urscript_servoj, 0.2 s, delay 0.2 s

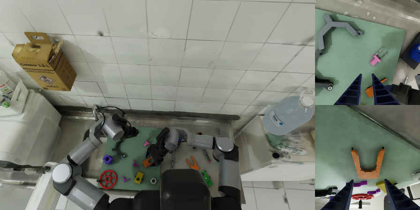R joints -83 -34 73 -94 -101 59 44, 272 115 45, -22 45 -86, -89 -46 -1, 57. L joints -73 80 -50 -106 98 78 35, 406 202 149, 20 -25 -95, 11 -95 28, 20. Camera 58 50 1170, 48 0 -88, -2 -100 -1
servoj([-1.4553, -0.5894, 1.2696, -1.6400, -1.7675, 1.0272, 0.7617]) # right
rq_move(115) # right
servoj([-1.2661, 1.3912, -0.8710, -1.8544, 1.7165, 1.3592, 0.6126]) # left
rq_move(206) # left

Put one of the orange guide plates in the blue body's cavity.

servoj([-1.4444, -0.5612, 1.2871, -1.6207, -1.7472, 1.0081, 0.7667]) # right
rq_move(114) # right
